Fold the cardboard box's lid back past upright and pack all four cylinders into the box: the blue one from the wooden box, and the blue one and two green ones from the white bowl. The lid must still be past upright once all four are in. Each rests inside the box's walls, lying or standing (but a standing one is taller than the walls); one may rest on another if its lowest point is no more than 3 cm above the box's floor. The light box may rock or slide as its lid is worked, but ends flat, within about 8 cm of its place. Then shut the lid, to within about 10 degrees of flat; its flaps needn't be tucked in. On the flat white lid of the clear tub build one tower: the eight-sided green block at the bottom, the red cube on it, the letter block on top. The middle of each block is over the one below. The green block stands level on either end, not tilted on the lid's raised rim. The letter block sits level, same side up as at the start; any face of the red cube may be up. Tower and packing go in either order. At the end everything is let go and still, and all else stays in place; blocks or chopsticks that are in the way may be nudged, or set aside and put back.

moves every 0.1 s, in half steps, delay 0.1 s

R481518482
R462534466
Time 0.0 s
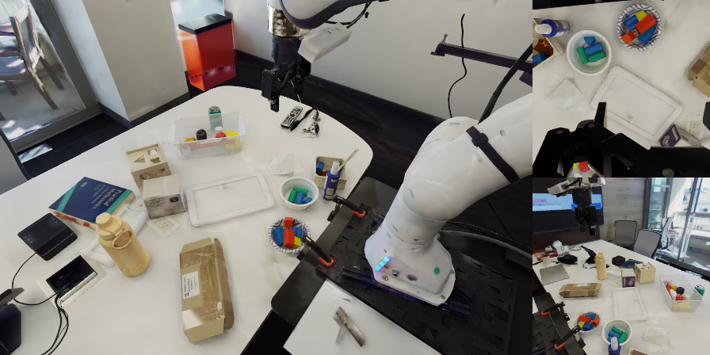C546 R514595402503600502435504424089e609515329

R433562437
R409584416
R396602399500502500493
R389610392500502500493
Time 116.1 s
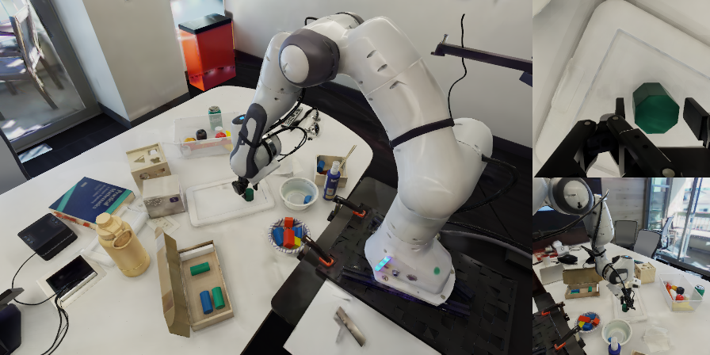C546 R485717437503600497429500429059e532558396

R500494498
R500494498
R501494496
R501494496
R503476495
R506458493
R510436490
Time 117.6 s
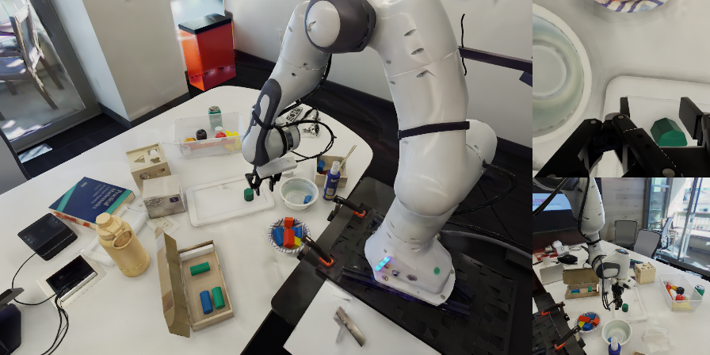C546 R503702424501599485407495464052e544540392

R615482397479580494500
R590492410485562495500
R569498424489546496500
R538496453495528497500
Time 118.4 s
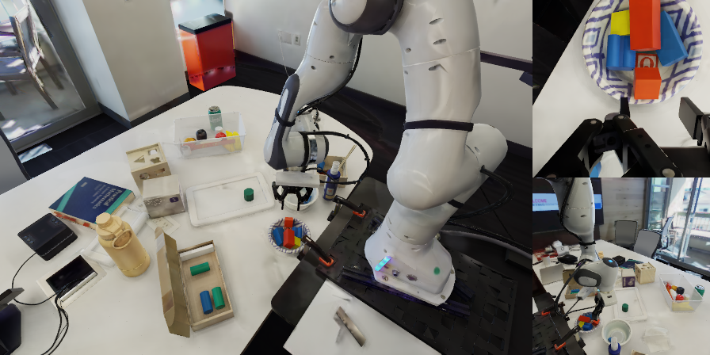C546 R523702406496596473400499508051e553534394

R499490496
R501492496
R503494496
hold
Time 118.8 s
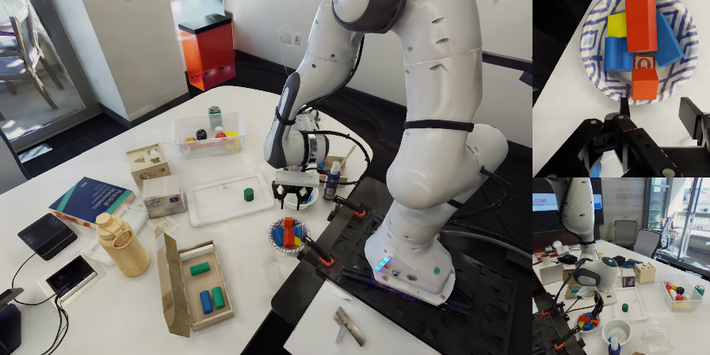C546 R523701406495596473401498510051e554534393

hold
hold
hold
hold
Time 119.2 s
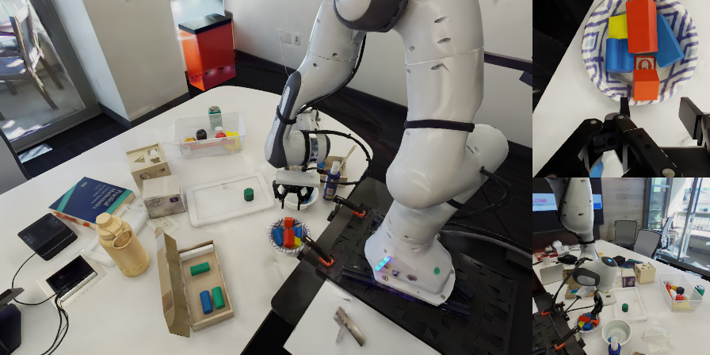C546 R523701405495596473401498511051e555533393

R497520495502498500488
R496538491502496502488
R495554487500496502491
R495568485
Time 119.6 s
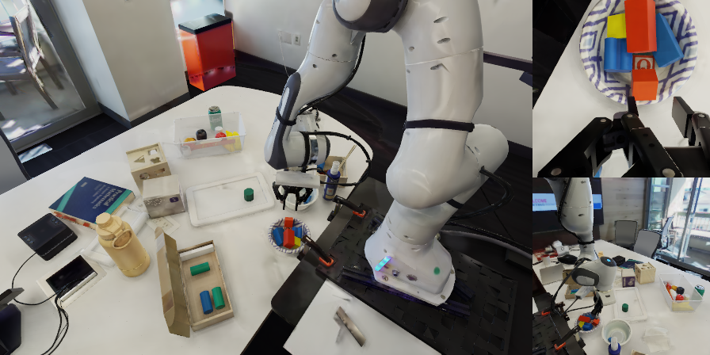C546 R523701405495596474401497511039e555533393

R496568489
R493564494
R490560498
R490556498
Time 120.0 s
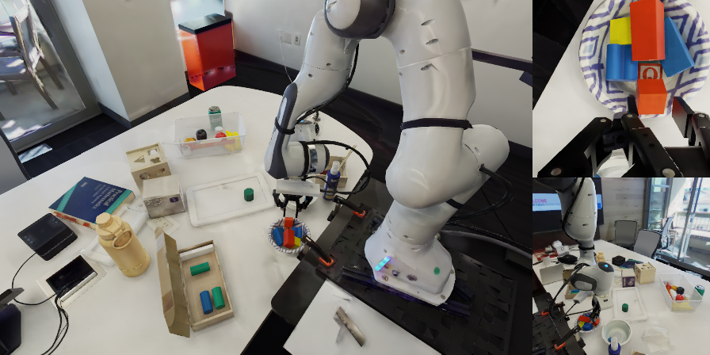C546 R523707402495596474401498510039e552539398

R493550496
R495546495
R495538497
R496530499
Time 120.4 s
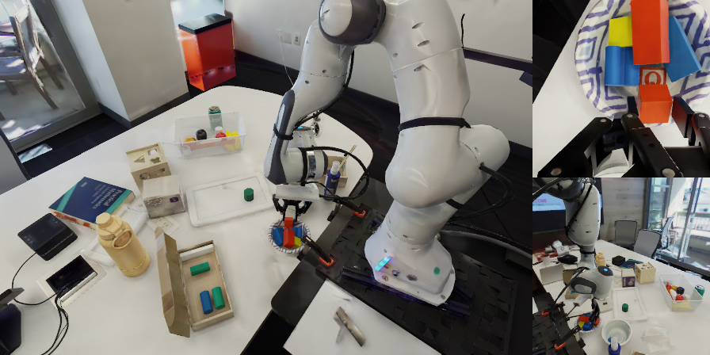C546 R523713401495596474401497510039e551543401

R495524503
R495520505
R495518505
R495518503
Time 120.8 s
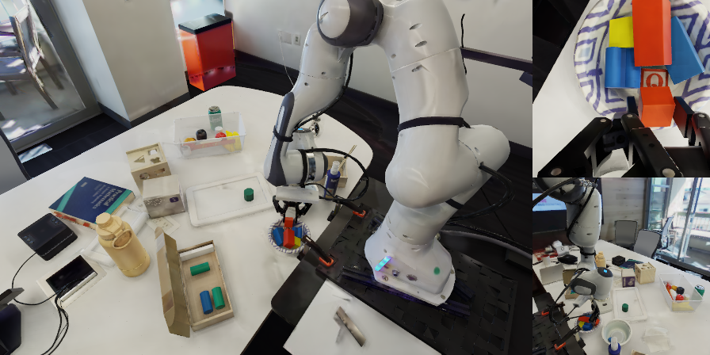C546 R523714401495596474401497510039e550545402

R495518503
R498514502
R498510502
hold
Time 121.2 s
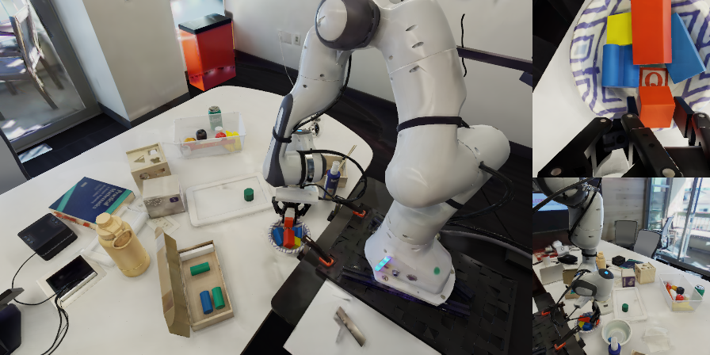C546 R522715401494596473400497509039e550547404

hold
R502496500
R502494500
R502494500
R502494500
R502494500
R502494500
R502494500
R502494500
R502494500502500498461
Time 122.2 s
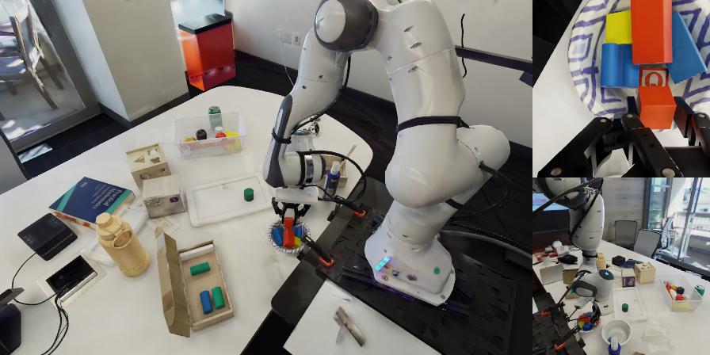C546 R522717401494596473400497509039e550548404

R502496500502500498461
R502496498500500498464
R503498496500500498470
R501498496500500498470
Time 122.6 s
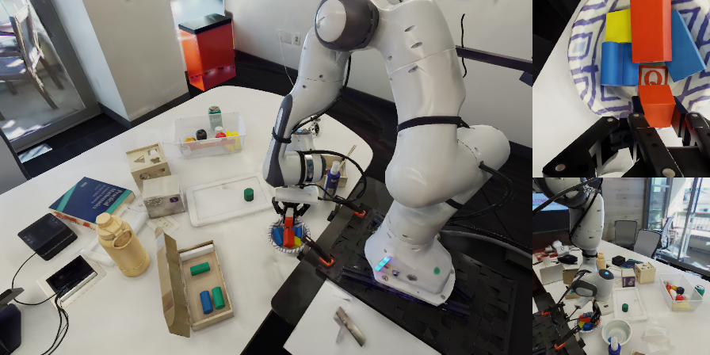C546 R522716402494596474400496509030e550547404

R501500496500500498470
hold
hold
hold
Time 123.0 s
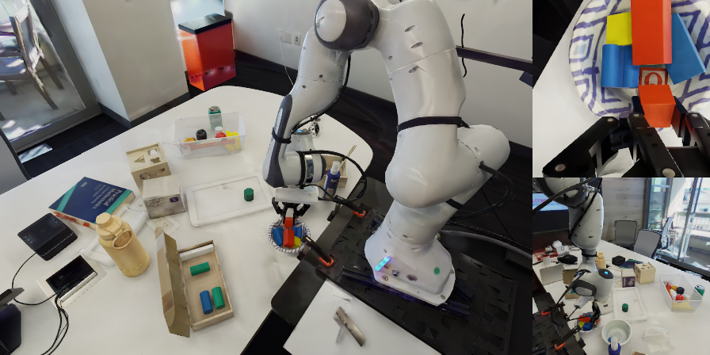C546 R522716401494596474400497509030e550547404

hold
R504490503
R505480503
R507468504
